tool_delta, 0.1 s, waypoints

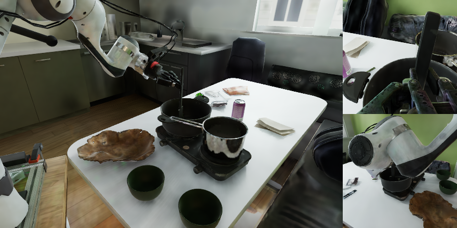R 37 308 889, 84 38 -39, -42 1 -91, 21. Camera 567, 0 45 89, 100 0 0

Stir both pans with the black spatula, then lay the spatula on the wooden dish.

R521555538499499500479
